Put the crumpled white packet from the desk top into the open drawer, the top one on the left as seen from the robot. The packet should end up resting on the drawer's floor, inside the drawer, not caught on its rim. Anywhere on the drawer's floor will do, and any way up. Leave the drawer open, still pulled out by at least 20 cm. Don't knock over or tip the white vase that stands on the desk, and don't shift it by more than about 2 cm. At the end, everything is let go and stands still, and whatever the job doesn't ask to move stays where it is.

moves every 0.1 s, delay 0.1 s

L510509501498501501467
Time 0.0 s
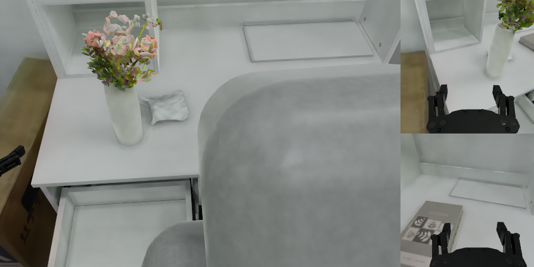C551 R596634394468523592594497533073e603663268 L411639355532525591594500467073e433652233

L519518503496502503467
L526524503495503504480
L528525503496504504500
L529525503496504504500
L529525504495503504500
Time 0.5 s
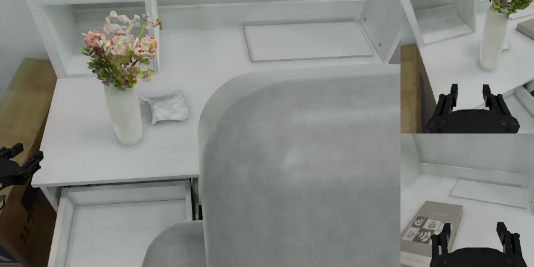C551 R596634394468523592594497533073e603663268 L422650357534534588593504462040e435652231

L530524504496503504500
L530524503496503504500
L520516502497503503500
L522514503498502503500
L526518505497501504500
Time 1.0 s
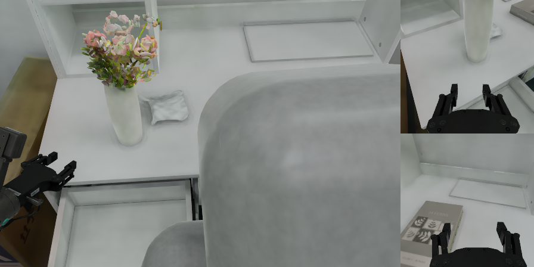C551 R596634394468523592594497533073e603663268 L434660360534542584591509459040e436652230

L534520504497503503500
L522513503498502502500
L523509504498501502500
L529510507498500503500
L537511508499501503500
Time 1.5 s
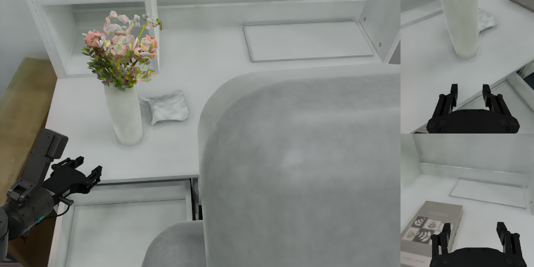C551 R596634394468523592594497533073e603663268 L447668362533548581590511457040e437653231

L525507506
L526504506499500500500
L530504509498498502500
L538503510499498501500
L527500507
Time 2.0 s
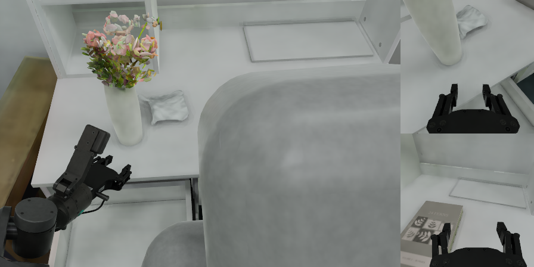C551 R596634394468523592594497533073e603663268 L461672367528552581590514459040e441656235

L527499507500499500500e506507512
L530499511499497501500e510511517
L539497512499497499500
L527496508
L527495509500498499500
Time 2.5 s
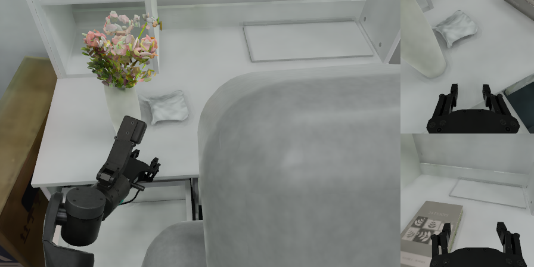C551 R596634394468523592594497533073e603663268 L475672371525553581592513463040e447662243

L529497513499495500500
L538495515499495498500
L526497510499497499500
L524497513499496499500
L525499519498492499500
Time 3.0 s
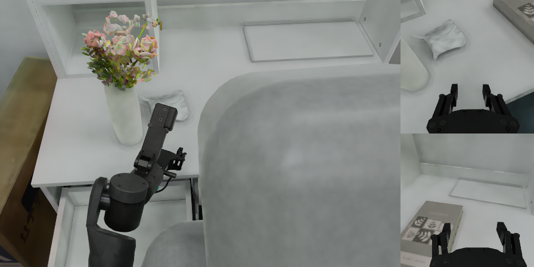C551 R596634394468523592594497533073e603663268 L486671378516555582595513473040e460666252

L534497521498491498500
L523497514499495498500
L518498519498492497500e529499522
L512501528496485498500e535496533
L515499521497491498500
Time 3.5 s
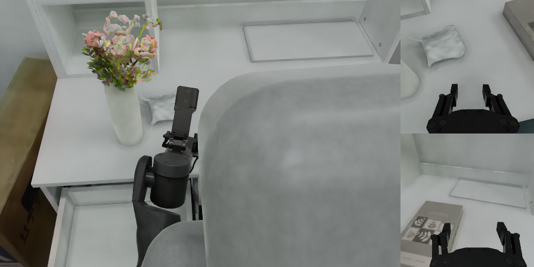C551 R596634394468523592594497533073e603663268 L496671389502559581599509492040e475667265

L506499523498490498500
L498501530497484497500
L499499522498490499500
L497498520499492500500
L496501521498489498500e496494530
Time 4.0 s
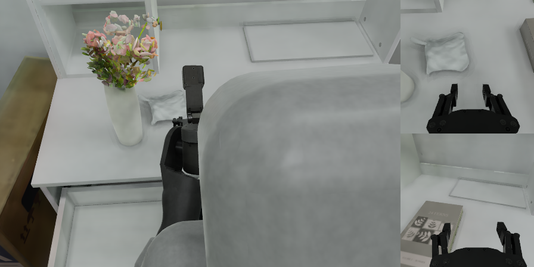C551 R596634394468523592594497533073e603663268 L496672399489562577599504511040e479665280

L496499520498490498500
L495498517499492499500
L497500514500493499500
L497500512500495499500
L499500509499496499500
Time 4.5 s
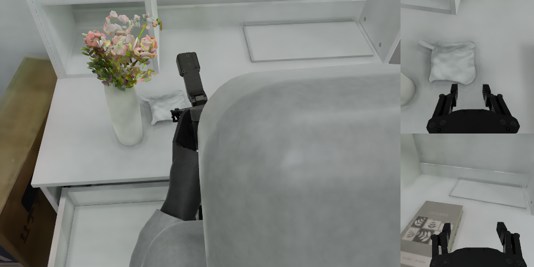C551 R596634394468523592594497533073e603663268 L494672407480564574597501525040e478662291

L498499506499497499500
L499500505500498500500e491497511
L499500505500497500500e490497511
L497500507500497500500
L499499507500497499500
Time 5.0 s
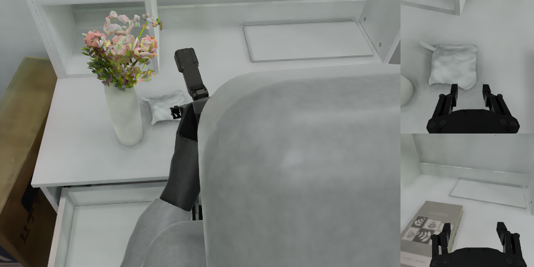C551 R596634394468523592594497533073e603663268 L493672410477565572595500530040e476660295

L498500505
L499500503e496498506
Le495499504
hold
hold
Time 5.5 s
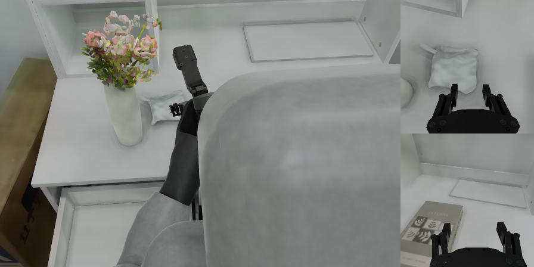C551 R596634394468523592594497533073e603663268 L492672411476565572595500532040e476658298

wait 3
L496501510500497500500
L491502520500494500500
L488502528500493500500
L487502532500492500500
L488501528500493500500
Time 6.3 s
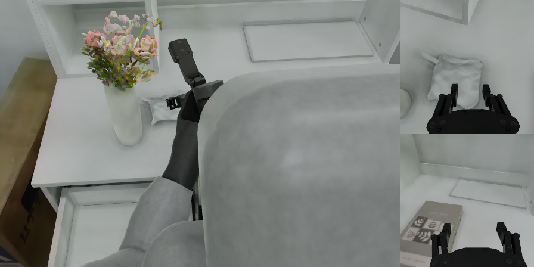C551 R596634394468523592594497533073e603663268 L487674421468565569591500542040e476653306

L487501528499493500500e495479528
L484503530499492500500e495474531
L480500530500491502500
L479503525500491500500
L475504522499489499500
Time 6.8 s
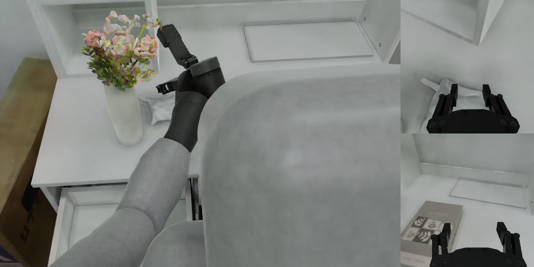C551 R596634394468523592594497533073e603663268 L478675435459566563584500555040e476642319

L479504515499491500500
L482506509500493500500
L480512506500492500500
L485517503499494500500
L494517501
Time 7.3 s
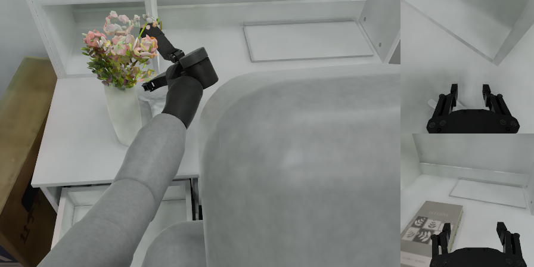C551 R596634394468523592594497533073e603663268 L467681439450567555574500567040e476634325

L504510492500501500500
L512504483500503500500
L517502479500505499500
L518503477500507499500e485528481
L520503478500507500500e485523482
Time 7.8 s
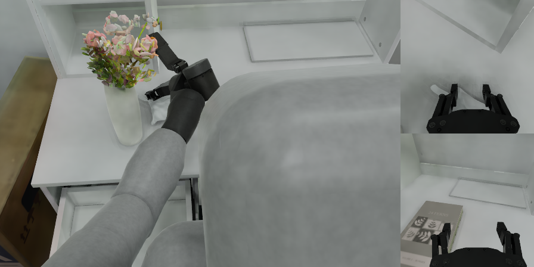C551 R596634394468523592594497533073e603663268 L473683432454568558578499563040e474641320

L520501479500508501500
L524501479500508500500
L522502480500507500500
L523503480500508500500
L523502480500508500500
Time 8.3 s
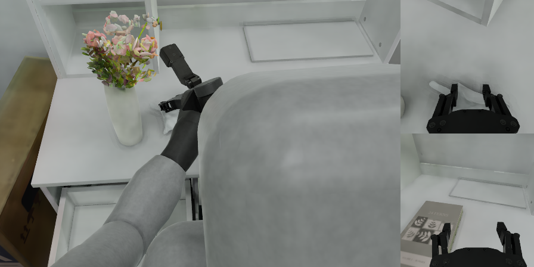C551 R596634394468523592594497533073e603663268 L484683422461567564586500552040e471650311

L523502479499507499500
L523502479499507499500
L522502478500508500500
L521502477500508500500
L513502474500507500500
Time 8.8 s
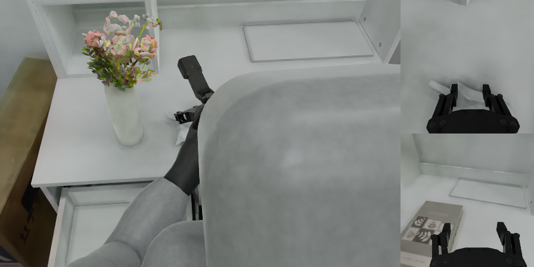C551 R596634394468523592594497533073e603663268 L495683412470567568592501540040e469656303

L507501472500506500500
L497502472499506500500
L490502473499506499500
L484502475500504499500
L485501477500504500500
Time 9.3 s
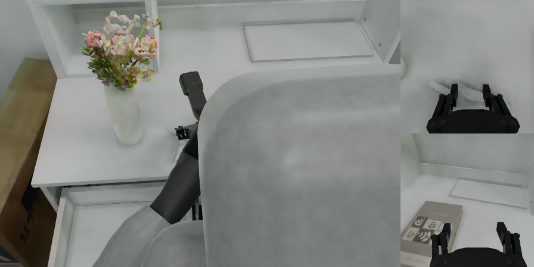C551 R596634394468523592594497533073e603663268 L493683399477567571595500530040e463661293

L492491486499507501495e496507482
L498480494498509502495e506504491
L501476495498511501500
L499476493498514503500
L495482491498515504500
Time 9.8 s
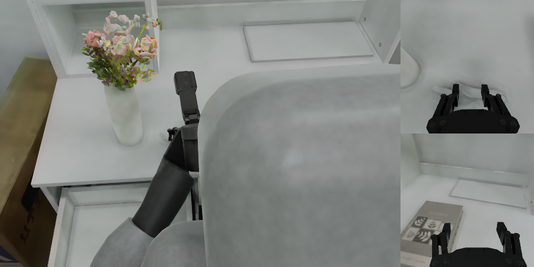C551 R596634394468523592594497533073e603663268 L492675393488570571599506511036e457663288

L494486489499515505500
L493492488499515505500
L494495486499516505500
L493496486500516506500
L494497486500516506500e446478504
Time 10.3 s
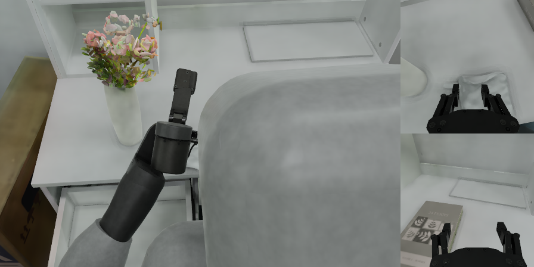C551 R596634394468523592594497533073e603663268 L490672387503571570597515482036e443659287

L494497486500516506500e444471505
L493495487502516507500
L496497492501510504500
L496498493501508503500
L498498491501510503500e466468504
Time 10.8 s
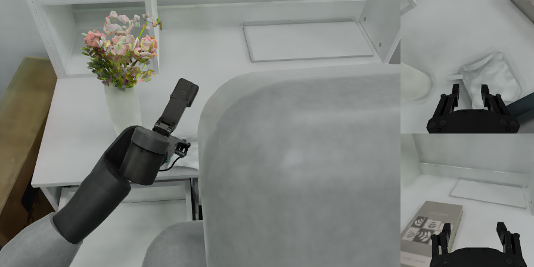C551 R596634394468523592594497533073e603663268 L488671381513571569589522460036e422648287

L496498492501508504500e468466506
L496497494501507504500
L500498493501507503500
L499498494502507502500
L500499495501505501500e484476503
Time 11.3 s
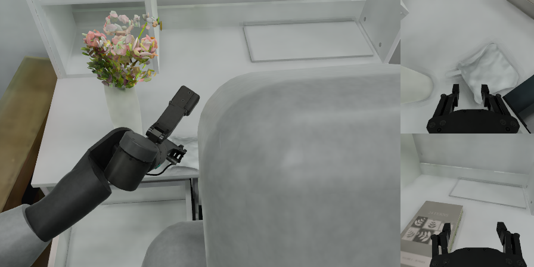C551 R596634394468523592594497533073e603663268 L487670378519571568581527449036e411636288

L498500496500504502500e485476504
L498498496501506503500
L499498496501505501500
L500499498
hold
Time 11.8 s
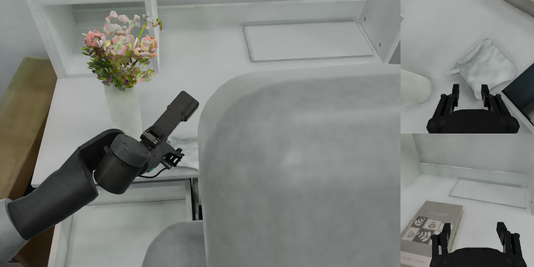C551 R596634394468523592594497533073e603663268 L486670377522571567577530444036e406629288

hold
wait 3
L502500500498502504500
L502501501496504508500
L503500505496506511500
L503501505495507513500e509484531
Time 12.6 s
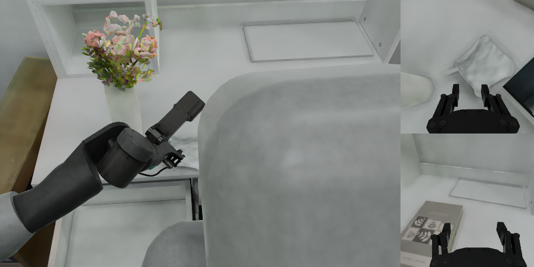C551 R596634394468523592594497533073e603663268 L487671376518576562570534438036e408625294

L504500506495508514500e505461540
L501498509496509515500
L499497510497509516500
L500498508496509516500e516443536
L498498509496510516500e520442532
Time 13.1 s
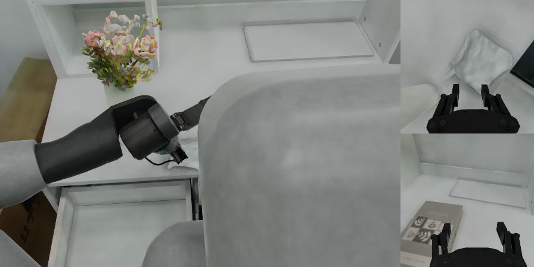C551 R596634394468523592594497533073e603663268 L489672377507586550549541423036e413607312

L497497512497510516500
L496497512496509516500
L496498510495509515500e530454519
L494497513495509515500
L493497513495509515500
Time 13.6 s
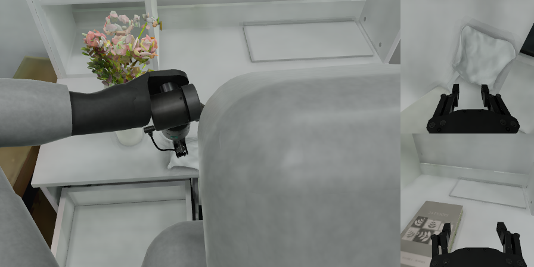C551 R596634394468523592594497533073e603663268 L488673381492591541522541412036e427583324

L493497513495509515500
L492498513495509515500e547457506
L492497513496508514500e547463504
L491495513497506513500
L494497509498504509500
